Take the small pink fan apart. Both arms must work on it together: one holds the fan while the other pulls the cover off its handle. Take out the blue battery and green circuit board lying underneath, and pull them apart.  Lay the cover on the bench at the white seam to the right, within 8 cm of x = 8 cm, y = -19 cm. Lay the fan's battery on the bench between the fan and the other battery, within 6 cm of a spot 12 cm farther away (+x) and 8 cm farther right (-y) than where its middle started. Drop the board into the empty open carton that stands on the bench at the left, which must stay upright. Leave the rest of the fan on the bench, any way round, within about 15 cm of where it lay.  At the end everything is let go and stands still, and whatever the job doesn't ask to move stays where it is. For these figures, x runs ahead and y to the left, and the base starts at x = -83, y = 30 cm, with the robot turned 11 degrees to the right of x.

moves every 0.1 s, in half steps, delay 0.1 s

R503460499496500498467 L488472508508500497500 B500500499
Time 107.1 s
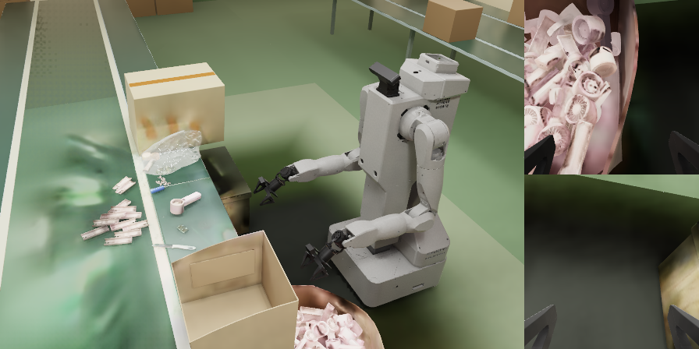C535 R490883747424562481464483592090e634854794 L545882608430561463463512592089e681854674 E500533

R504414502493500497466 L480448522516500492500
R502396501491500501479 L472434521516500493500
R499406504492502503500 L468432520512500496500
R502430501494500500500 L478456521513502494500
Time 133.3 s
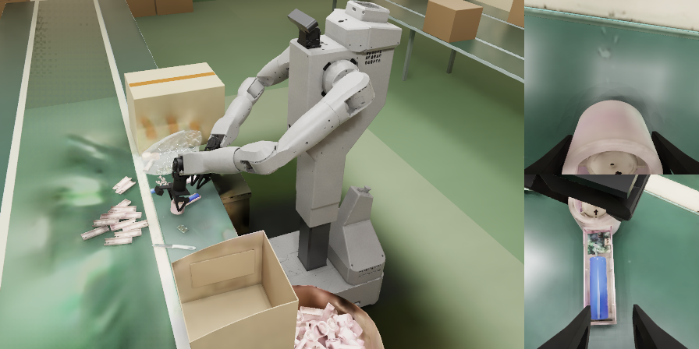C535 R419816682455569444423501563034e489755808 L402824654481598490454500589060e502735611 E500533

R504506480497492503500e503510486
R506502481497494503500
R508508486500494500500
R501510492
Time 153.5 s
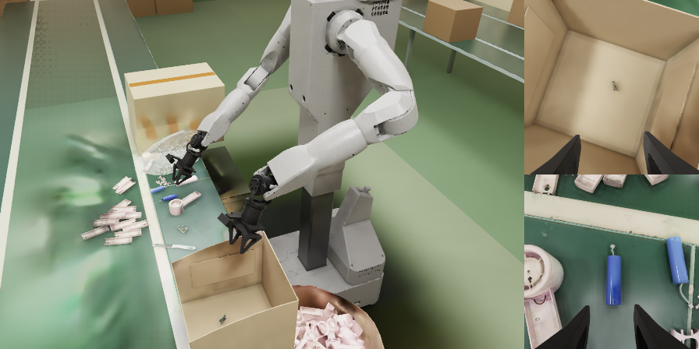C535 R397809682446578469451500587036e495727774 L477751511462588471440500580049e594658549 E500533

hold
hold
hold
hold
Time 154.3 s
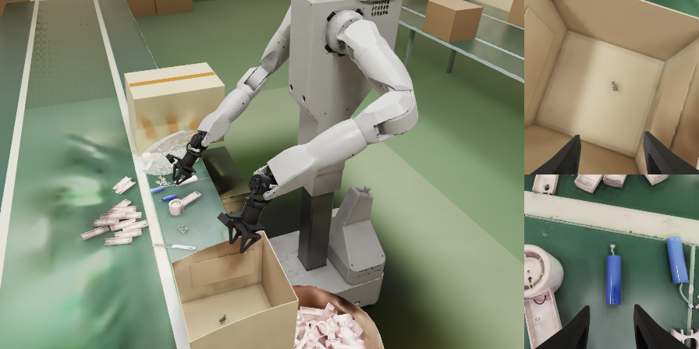C535 R397809682446578469451500587036e495727774 L477751511462588471440500580049e594658549 E500533

hold
hold
hold
hold
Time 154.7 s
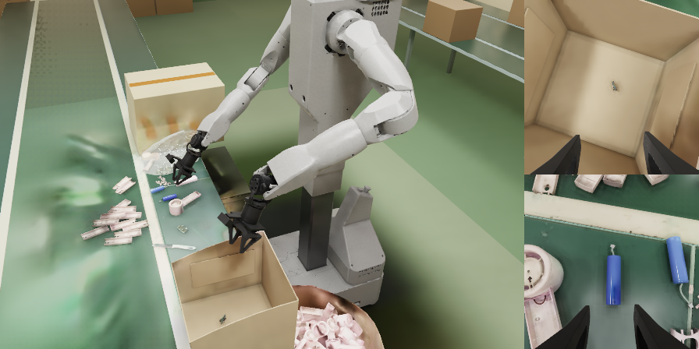C535 R397809682446578469451500587036e495727774 L477750511462588471440500580049e594658549 E500533

done
